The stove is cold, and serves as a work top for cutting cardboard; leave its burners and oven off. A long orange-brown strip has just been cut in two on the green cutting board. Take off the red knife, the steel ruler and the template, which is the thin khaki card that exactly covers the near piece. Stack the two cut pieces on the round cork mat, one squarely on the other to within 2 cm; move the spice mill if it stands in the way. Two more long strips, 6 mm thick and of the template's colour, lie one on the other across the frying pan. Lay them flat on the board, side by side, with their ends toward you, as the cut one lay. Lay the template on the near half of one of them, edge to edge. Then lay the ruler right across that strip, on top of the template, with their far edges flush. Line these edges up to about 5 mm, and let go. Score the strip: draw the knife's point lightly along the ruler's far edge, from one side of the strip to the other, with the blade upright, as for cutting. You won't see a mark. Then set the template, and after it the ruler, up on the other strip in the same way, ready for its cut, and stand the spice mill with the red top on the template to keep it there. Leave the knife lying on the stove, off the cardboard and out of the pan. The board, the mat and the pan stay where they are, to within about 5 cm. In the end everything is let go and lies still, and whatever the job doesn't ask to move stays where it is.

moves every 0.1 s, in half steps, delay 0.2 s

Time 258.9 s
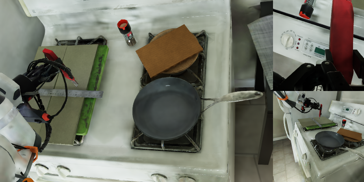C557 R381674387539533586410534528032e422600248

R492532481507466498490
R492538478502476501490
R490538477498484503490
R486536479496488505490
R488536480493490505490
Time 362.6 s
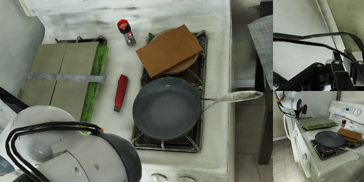C557 R315714344452587510575546453012e437618276

R507516521524452499500
R507514521518462499500
R507514521514470498500
R504514521508480499500
R504512521506488499500
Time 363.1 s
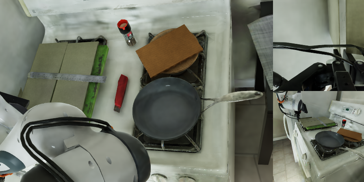C557 R315714344451586509584550479010e440620278

R504512521503492500500
R504512521501494498500
R504512521501494498500
R504512521501494498500
R504512521501494498500
R504512521501494498500
R504512521501494498500
R504512521
R504512521
R504512521
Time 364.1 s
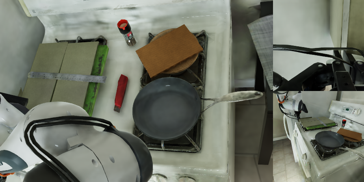C557 R315714344450586509585551484010e440621279

R504512521
R504512521
R505512522
R504514524
R505514527
R503514528
R505516529
R504516531
R504516534
R504516534
R504516534
R504516534
R506516535
R506516535
R506516535
R506516535
R506516535
R506516535
R506516535
R506516535
R506516535
R506516535
R506516535
R506516535
R505514532
R505514532
R505512527
R504510524
R504510521
R504510521
R504510521501496498491
R504510521501496498491
R505510522501496498493
R511514521
R511514521
